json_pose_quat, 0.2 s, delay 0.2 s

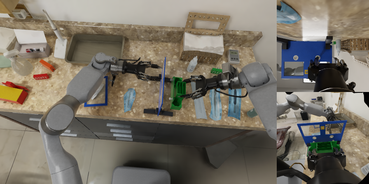R 541 -144 113, 4 78 -63, 100 -5 0, 66. L 631 -50 105, -5 -99 -9, 100 -5 0, 59. Camera 176 24 821, 43 3 -90, 8 -100 0
{"right": {"position": [0.541, -0.144, 0.113], "rotation": [0.296, -0.654, -0.622, -0.313], "gripper": 0.066}, "left": {"position": [0.631, -0.050, 0.105], "rotation": [0.466, 0.535, 0.509, -0.487], "gripper": 0.059}}

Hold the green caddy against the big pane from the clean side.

{"right": {"rotation": [0.296, -0.655, -0.621, -0.314], "gripper": 0.024}, "left": {"position": [0.631, -0.056, 0.107], "rotation": [0.466, 0.534, 0.509, -0.488], "gripper": 0.018}}
